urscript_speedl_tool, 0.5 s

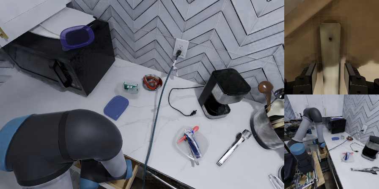R -241 984 206, 0 100 0, -48 0 88, 34. Camera 827, 0 81 59, 100 0 0

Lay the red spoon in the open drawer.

speedl(in_tool([-0.005, -0.029, -0.209, 0.01, 0.00, -0.30]), a=5)
rq_move(154)
